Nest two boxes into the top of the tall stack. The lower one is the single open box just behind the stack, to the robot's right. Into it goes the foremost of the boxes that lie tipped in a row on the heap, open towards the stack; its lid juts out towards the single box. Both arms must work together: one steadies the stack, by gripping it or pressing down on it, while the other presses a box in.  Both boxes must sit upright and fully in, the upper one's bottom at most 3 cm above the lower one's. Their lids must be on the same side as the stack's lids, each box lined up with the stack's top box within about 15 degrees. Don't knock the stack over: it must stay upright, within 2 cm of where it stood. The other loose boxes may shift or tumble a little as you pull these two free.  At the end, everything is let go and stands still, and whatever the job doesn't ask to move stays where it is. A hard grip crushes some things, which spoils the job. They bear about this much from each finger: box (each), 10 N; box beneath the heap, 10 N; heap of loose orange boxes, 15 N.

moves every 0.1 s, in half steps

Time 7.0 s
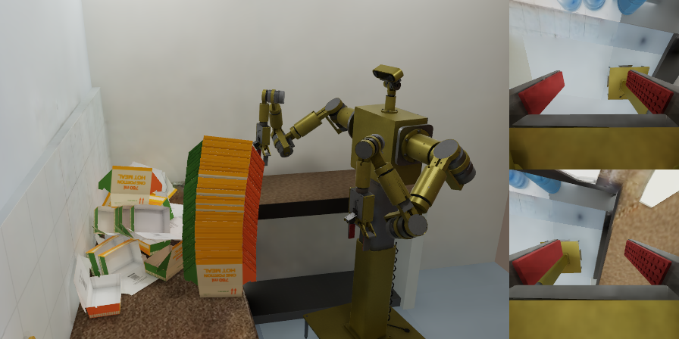C520 R507699815497600500465499594084e530672852 L589702611502600499465501594085e630675598 E500530

R500498500500500500460 B500500499
R496496500500502500460 L494498504
R496496499500502500460e497484525 L494498504
R496498499497502501467e497486525
R496498505499504502486
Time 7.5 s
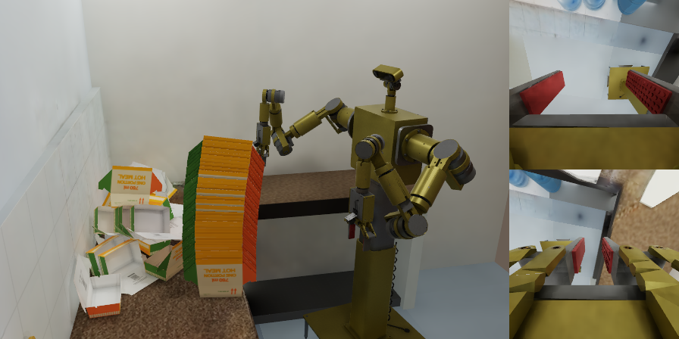C520 R508698814497600500464499593024e529670854 L589703611502600499465501594085e630675598 E500530

R495500502
R496500500
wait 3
B505498505
B510497511
B514495516
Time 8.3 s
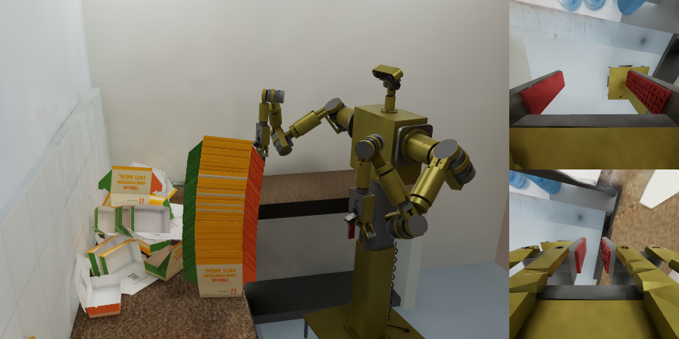C520 R507698814496600500465499594022e529670854 L589702611502600499465501594085e630675598 E500530

B517494518
B518494520
B518494521
B519494521
B519494521
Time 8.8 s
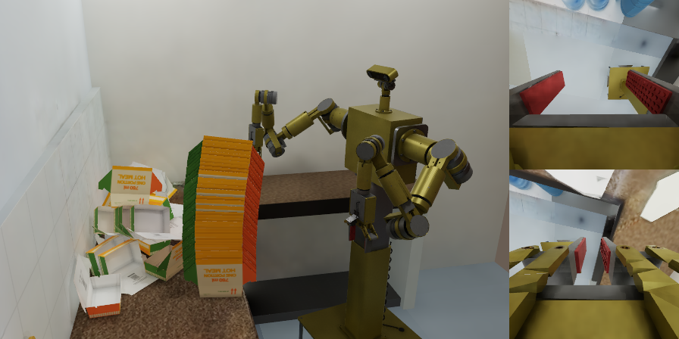C520 R498698807496600500461499592022e518670848 L589702608502600499461501592085e631675596 E500530

B519494521
B519494521
B518493521
B518493522
B518493522
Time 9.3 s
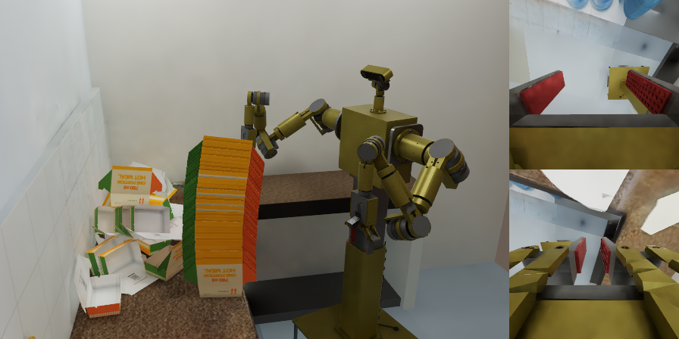C520 R488698799496600500456499590022e506670840 L590702605502600499456501590085e632675595 E500530

B518494521
B518494521
B518494521
B518494521
B519493521
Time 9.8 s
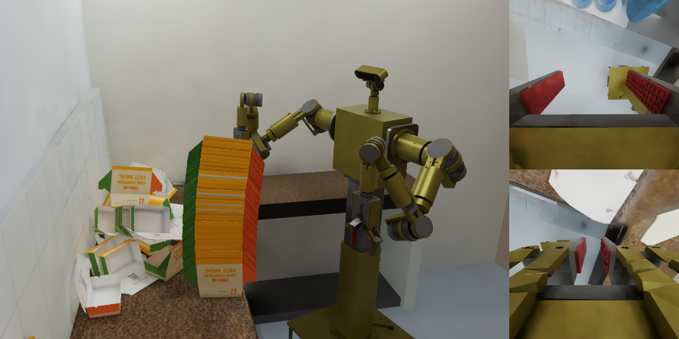C520 R480698790496600500451499587022e496670833 L591702602502600499452501588085e633675594 E500530

B519493521
B519493522
B519493521
B518494521
B518494521
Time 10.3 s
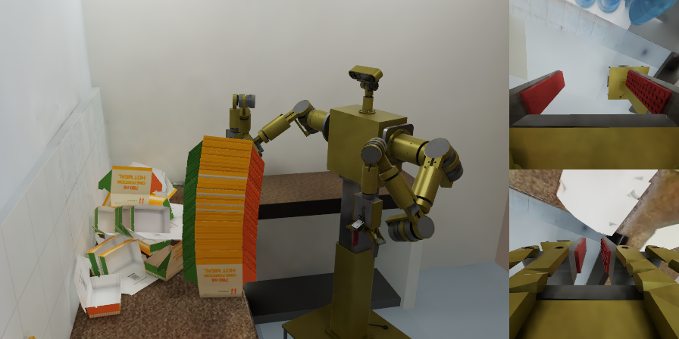C520 R471698782496600499447499585022e485670825 L592702599502600500448501585085e634675594 E500530

B518494521
B518494522
B518493522
B518493522
B518493521
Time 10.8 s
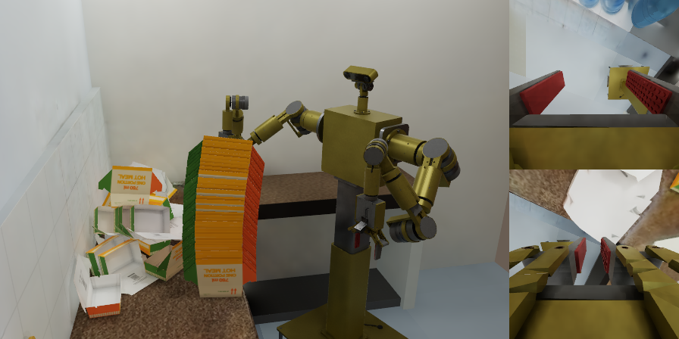C520 R464698773496600499443499582022e476670817 L593702596502600500443501582085e636675593 E500530

B518493521
B518494521
B518494521
B518494521
B519493522
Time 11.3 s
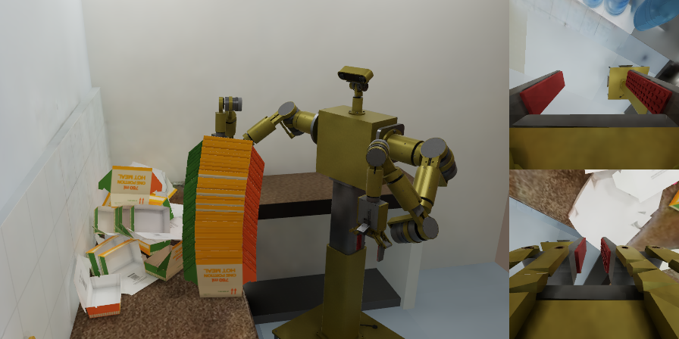C520 R457698763497600499439499579022e466670808 L594702593502600500439501580085e637675592 E500530

B519493522
B519493522
B514495516
B509496510
B504498505
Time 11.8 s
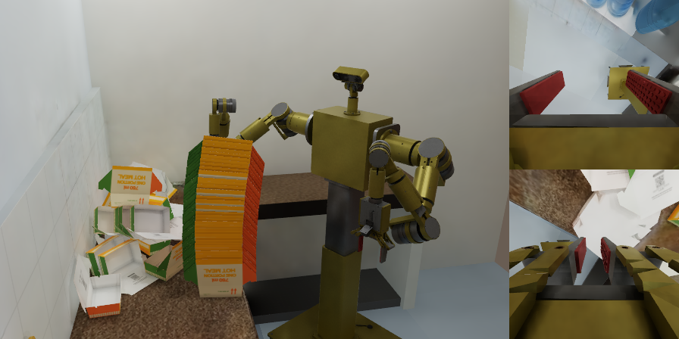C520 R451698755497600499436499577022e459670800 L595702591502600500436501577085e638675591 E500530

hold
hold
hold
hold
E423500
E423500
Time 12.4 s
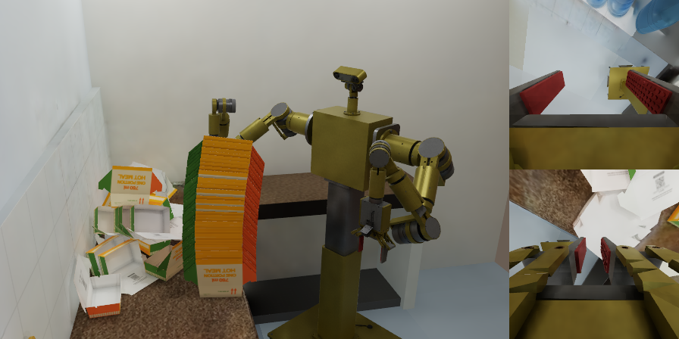C520 R451698755497600499436499577022e458670800 L596702591502600500436501577085e639675591 E491530

E465500
hold
hold
hold
R498504490e502500496
R498516463497496501500e503504488
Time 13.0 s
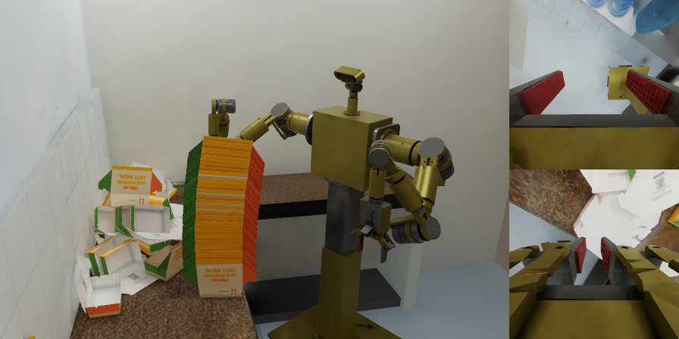C520 R450699754496600499436499577022e458670800 L596702591502600500436501577085e639675591 E485530

R494534429496492505500e508508475
R490550402497488510500e511512463
R487560383497484516500e514514456
R484564371495478520500e519516451
R484566368495474524500e522516449
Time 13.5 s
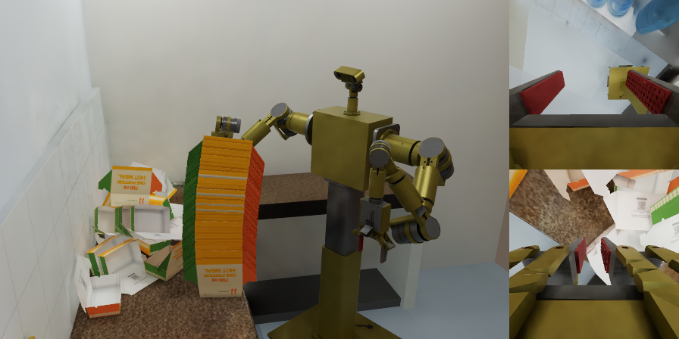C520 R446713723483598491426493567022e462673789 L595702591502600500436501577085e638675591 E485530

R484560371495472529500e524516450
R487550379496470531500e524514454
R494536393497470530500e524512460
R500524418498476523500e519510469
R501514452498486513500e511506481
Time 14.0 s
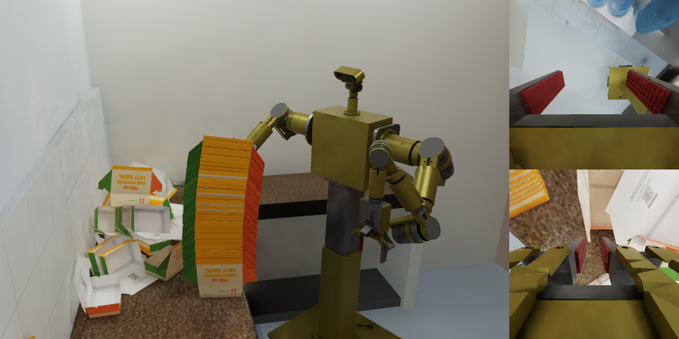C520 R444723696463591481416476548022e468677779 L595702591502600500436501577085e639675592 E485530

R502506481500494504500e503502493
hold
hold
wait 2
R489528486e504506500
R468584465498498499500e511520501
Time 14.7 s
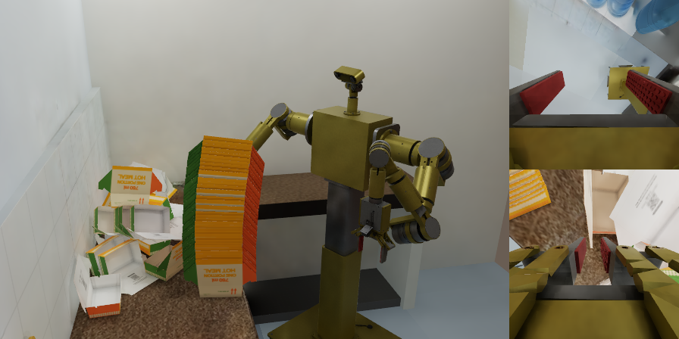C520 R442728691462590480415475547022e469677779 L595702591502600500436501577085e638675592 E485530

R465596467e513524502
R483552490e507512499
R498510499
hold
hold
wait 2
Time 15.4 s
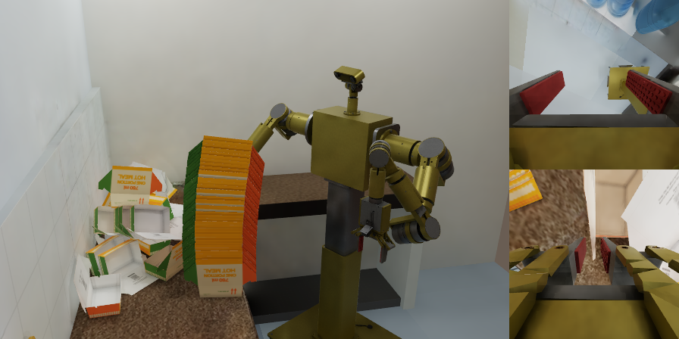C520 R439738689463591480415476546022e470680779 L595702591502600500436501577085e638675592 E485530

R500500500500498500483
R500500500500498500483
R500500500500500500490
Re511510492
R500494500e511508492
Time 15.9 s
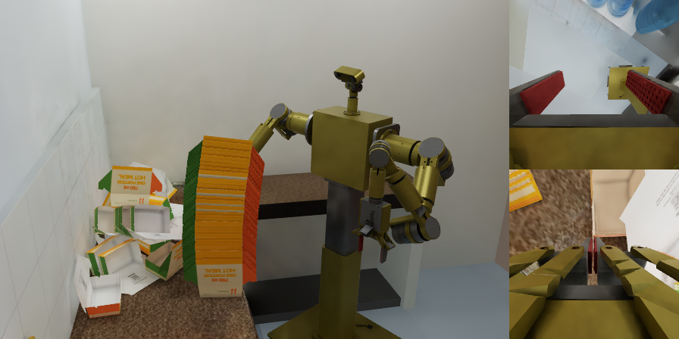C520 R438737689463591480415475546002e471681779 L595702591502600500436501577085e638675592 E485530

R503492499
R498494499
hold
hold
hold
R508500506498502495500e496502509
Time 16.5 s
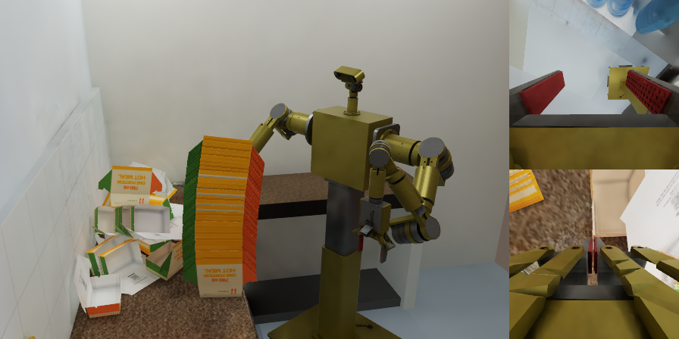C520 R440737689464591479414477546002e470681780 L595702591502600500436501577085e639675592 E485530

R536502522490504484500e482502538
R566500543484506473500e469504574
R581496561485506466500e464500589
R580492563490504471500e470494585
R557492548493502481500e481494558
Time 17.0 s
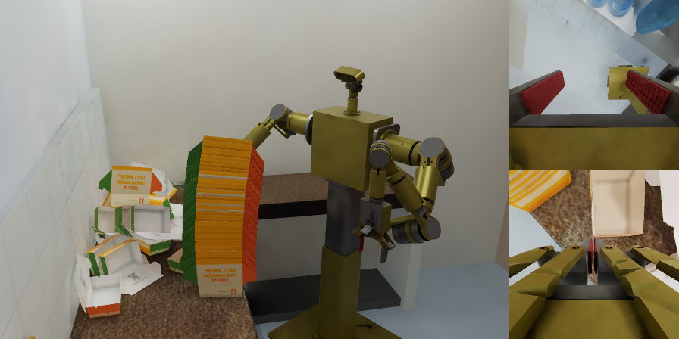C520 R458735700486594470414503551002e464681795 L596702591502600500436501577085e639675592 E485530

R521496521499500493500e492498525
R500500504
hold
hold
hold
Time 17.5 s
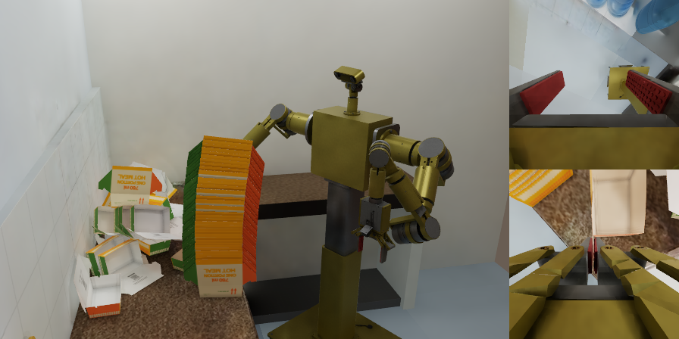C520 R459736702488595470414505551002e463680798 L595702591502600500436501577085e638675592 E485530

R499498502500500500521
R501496503500500500521
R507480512500500500516
R514462522e502504505
R508456526e499502506
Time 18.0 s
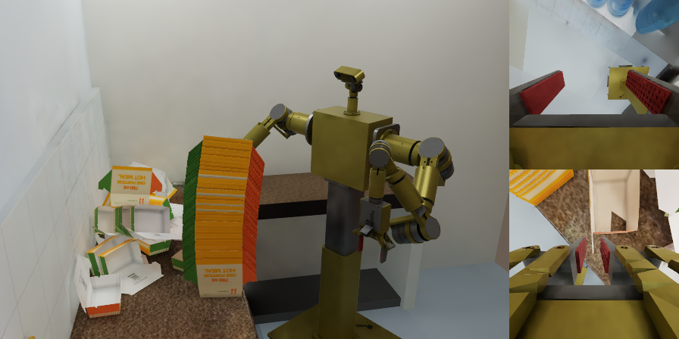C520 R460731705488595471414504551021e463680799 L595702591502600500436501577085e638675592 E485530

R506456525
R480454528
R455450529
R467470518
R489490504
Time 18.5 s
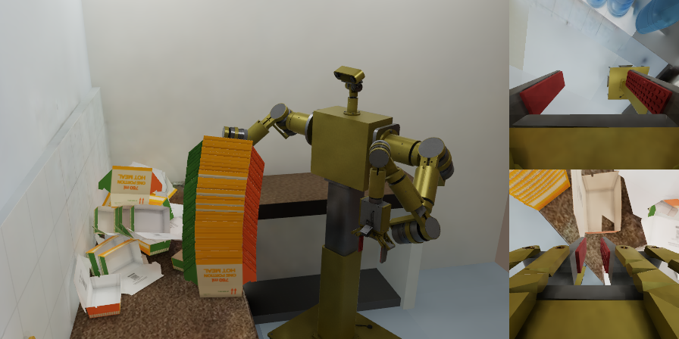C520 R456720711488594470414505551021e460675802 L595702591502600500436501577085e638675592 E485530

hold
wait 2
R497504501499504497500e501502503
R491512496499516493500e501500498
R484522492502530486500e502496487
R476530491504542478500e501494480
